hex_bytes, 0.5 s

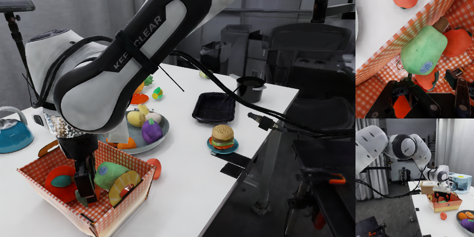R -208 413 411, 1 100 1, 28 1 -96, 70. Camera 458, -1 49 87, 100 3 0

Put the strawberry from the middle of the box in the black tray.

807802881800800800341
